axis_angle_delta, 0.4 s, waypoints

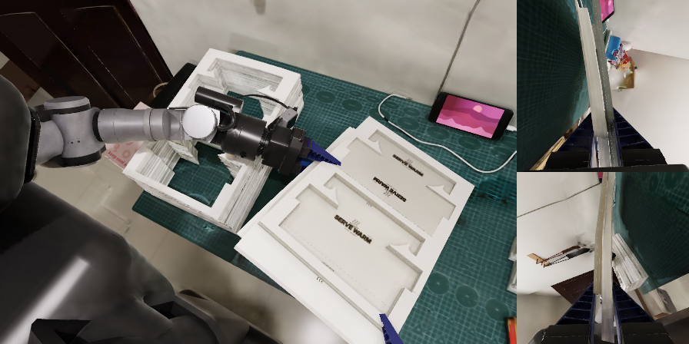R 160 -408 212, 81 57 -12, -27 19 -94, 25. L 399 -233 162, 23 -93 -28, 28 -22 94, 27. Camera 105 -329 798, 31 33 -89, 47 -87 -16

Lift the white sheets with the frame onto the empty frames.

right position: -0.4 1.4 2.3; rotation: -0.49 -0.87 0.11 15.2; gripper: 0.0
left position: 0.0 1.8 7.2; rotation: -0.52 -0.84 0.14 16.4; gripper: 0.0
